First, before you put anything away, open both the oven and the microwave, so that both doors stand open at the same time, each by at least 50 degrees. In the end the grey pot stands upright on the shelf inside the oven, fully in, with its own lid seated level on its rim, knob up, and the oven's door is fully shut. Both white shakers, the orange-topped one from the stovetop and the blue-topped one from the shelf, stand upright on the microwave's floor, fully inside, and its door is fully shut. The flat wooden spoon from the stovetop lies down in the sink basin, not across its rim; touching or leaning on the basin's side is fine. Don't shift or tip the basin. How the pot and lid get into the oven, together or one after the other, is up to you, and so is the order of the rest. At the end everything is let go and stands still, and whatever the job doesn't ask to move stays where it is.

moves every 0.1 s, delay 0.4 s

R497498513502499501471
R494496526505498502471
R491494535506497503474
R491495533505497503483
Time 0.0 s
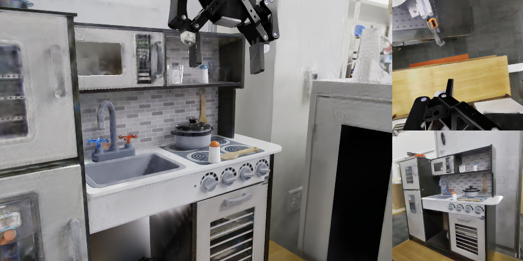C512 R509506351502597474411490456088e604419300

R492495533506497503493
R493495533506497503500
R492494533506498503500
R492494533506498502500
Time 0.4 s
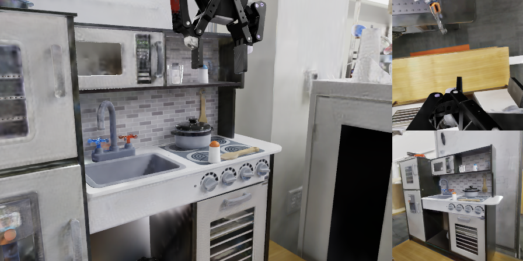C512 R507504359500598480412490454066e602418303

R492494534506497502500
R491495533506497503500
R492494533506497503500
R492495533506497503500
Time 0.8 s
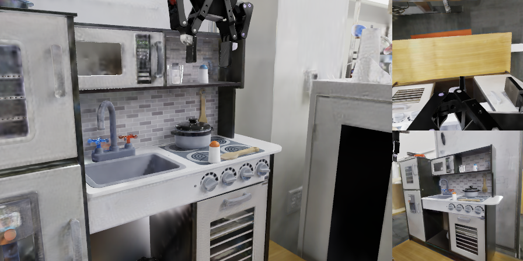C512 R503502374495599489414490449059e598418307

R491494533506497503500
R492495534506498503500
R492494533506498502500
R492494533506497503500
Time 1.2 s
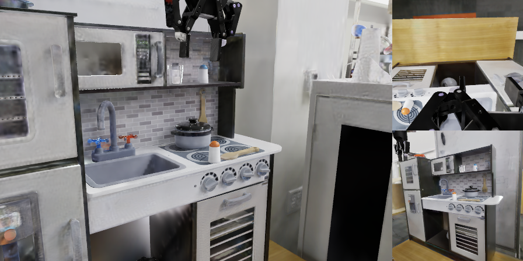C512 R500500388491600497417492445059e595417311

R491494533506497503500
R492495534506497503500
R491494533506498503500
R491494533505498503500
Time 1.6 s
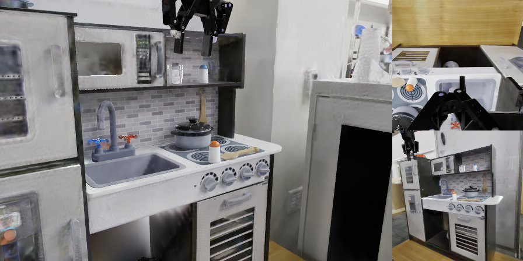C512 R497498400488599505419493442059e592417315

R492494533505497503500
R492494533506497504500
R492494534506498504500
R492494533506498503500
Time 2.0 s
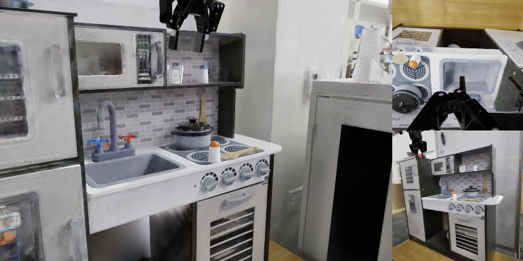C512 R493495415482598513422494438059e588418322

R491494533506497503500
R491494534506497504500
R492494533505498504500
R491493533505498504500
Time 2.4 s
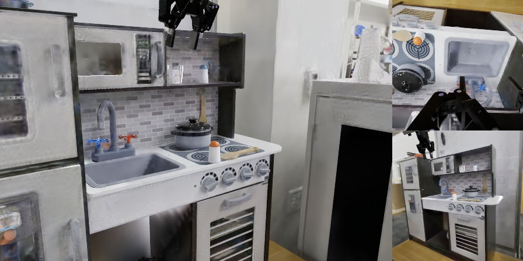C512 R490493427477595520424495435059e586418326

R490493533505497504500
R491494532506497504500
R494496519503499503500
R495496516503499503500
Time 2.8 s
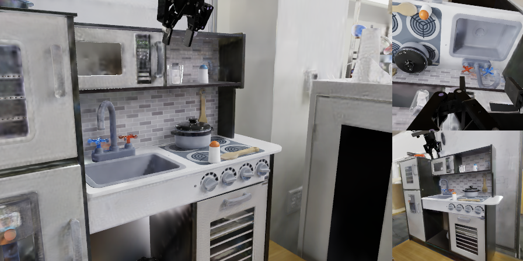C512 R487491442471592527427497432059e582420333

R495495516503498503500
R495496521503499503500
R496499514
R496497510502499501500
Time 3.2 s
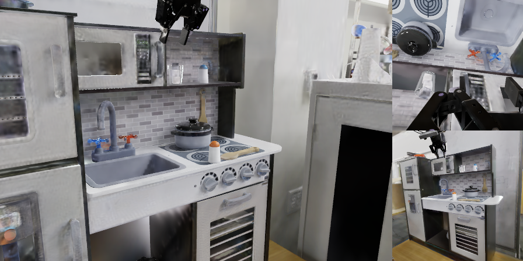C512 R484489453467589532429499430059e579422339

R497496508
R497497510502499501500
R497498509
R498498508501499502500
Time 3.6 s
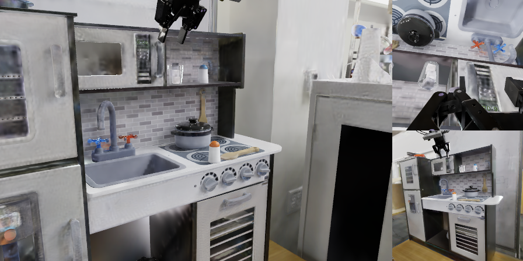C512 R482488459463586535430499429059e577424342

R498498508
R498498508502499502500
R497498506
R498498502
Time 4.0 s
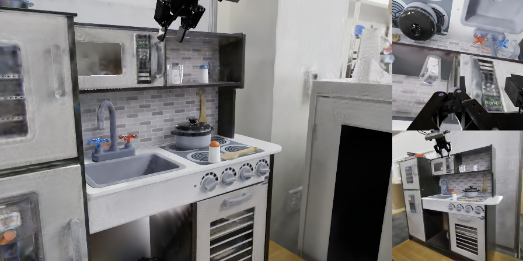C512 R481487462462585536431500428059e576425344

hold
hold
hold
hold
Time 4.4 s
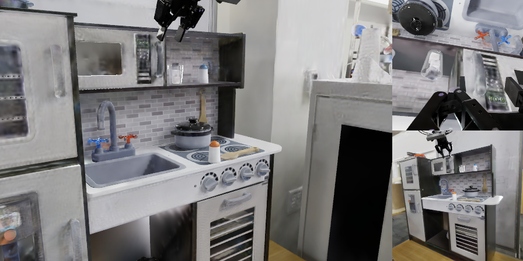C512 R481487465461584537431500427059e575425346

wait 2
R496510504
R491519508
R488524511
R490518510
R494511506
R496506504
R496507504
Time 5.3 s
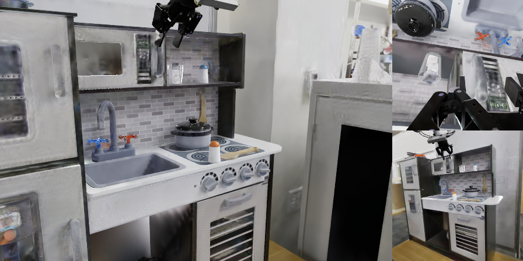C512 R478492467460584537432500427059e574427348

R496507504
R497507504
R497506503
R497505503
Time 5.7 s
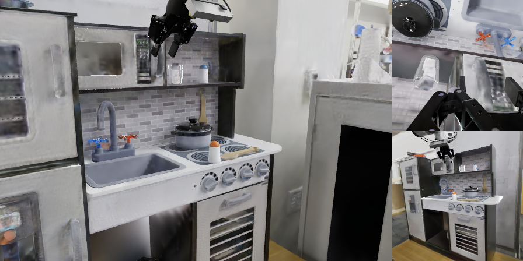C512 R476497469460584537432499427059e571429351

R496505503
R497505503
R498503502
hold
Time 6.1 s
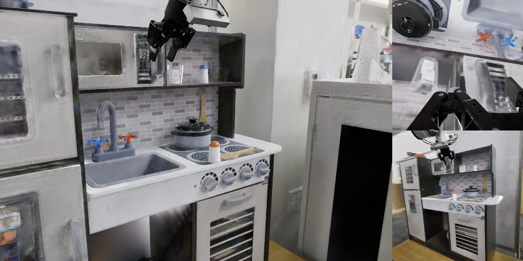C512 R475500470460584537432499427059e570430353

hold
hold
R501500500500500499460
R500500500500500499460
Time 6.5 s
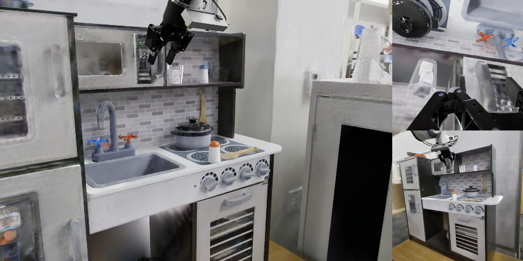C512 R474501471460584537432499427059e569431354

R500499500500500500460
R500499500500500500460
R501500500500500500462
R500500500500500500472
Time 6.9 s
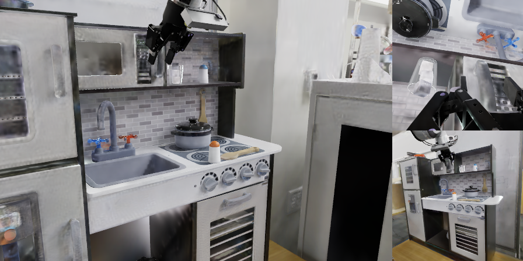C512 R474501471460584537432500427052e569431354

R501500500500500500480
R501500500500500500480
R501500500500500500480
hold
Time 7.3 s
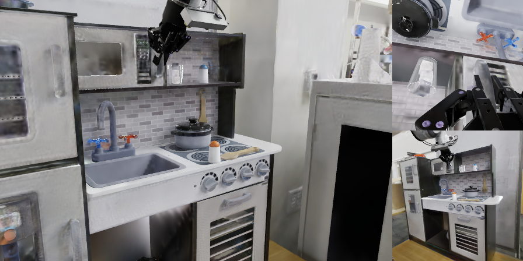C512 R474501471460584537432500427020e569431354

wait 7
R506500489500506500490
R511500477500512500490
R515501467501516499490
R513500466501515499490
R510500467501515499490
R509500467501515499490
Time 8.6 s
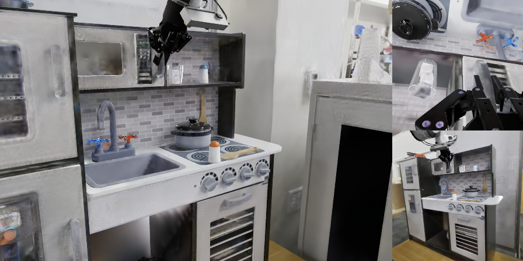C512 R474501470461584537430499429020e570431353

R507500466501516499490
R505500466500516499490
R503500466500516499490
R501500467501515499490
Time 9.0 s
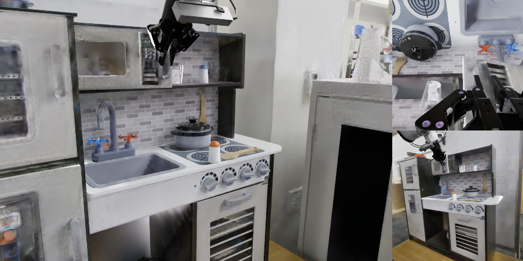C512 R480501455472584546414499449020e575424340

R499500466501515499490
R498500466501516499490
R496500466500516499490
R494500466500516499490
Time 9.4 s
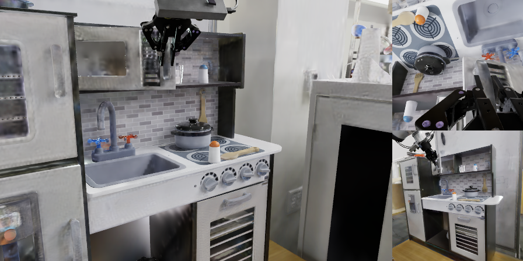C512 R481501441483584551405500470020e578421333

R492500468500516499490
R491500468501516499490
R489500469501516499490
R488500469501516499490
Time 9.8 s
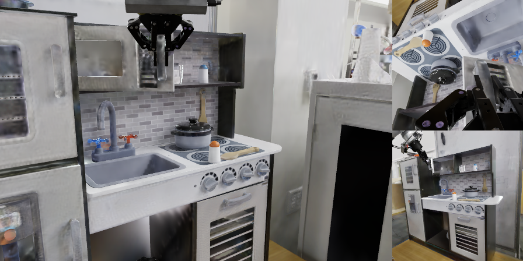C512 R479501427495584554400500492020e579420328

R485500469500516499490
R484500470500516499490
R491500481500510498490
R491500484499509499490
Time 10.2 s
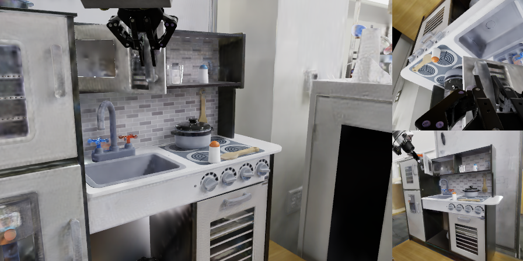C512 R474501414507584554401499514020e575420327

R491500484499509500490
R487500481500510499490
R491500486500507498490
R493500489500505499490
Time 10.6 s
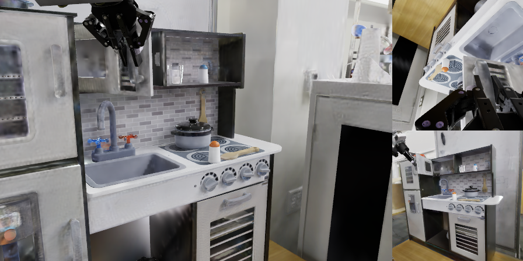C512 R469501405517584552405500531020e568423328

R494500490499505500490
R493500489500505500490
R494500490500505500490
R494500491500504499490
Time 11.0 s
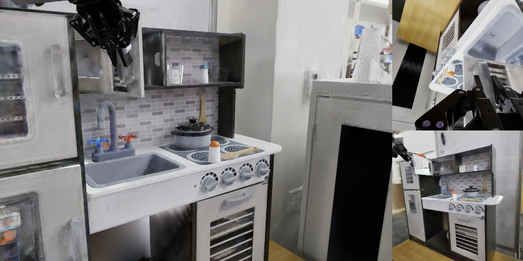C512 R465501400523584550409500541020e563425329

R494500491500504499490
R494500490499504499490
R496500492499503500490
R498500494
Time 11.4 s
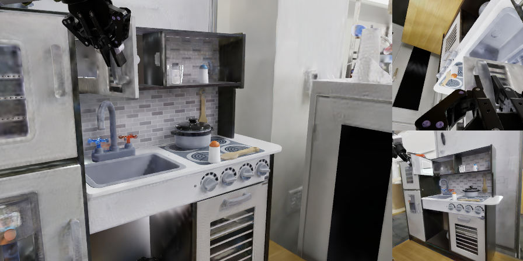C512 R463501398525584549411500546020e560427330

R500500495
R500500495
R500500495
R500500495
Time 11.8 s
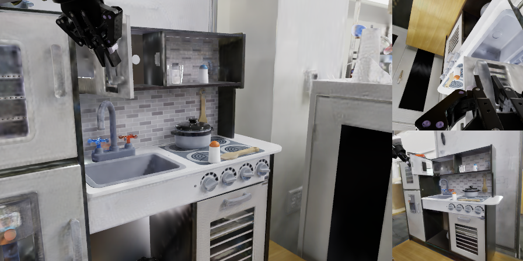C512 R461501396527584547413500550020e557428330

R500500496
R500500496
R500500496
R499500495500501500526
R499499495500501500526
R499498494500501500526
R497497498500500500518
R493490494500500500509
R488483487
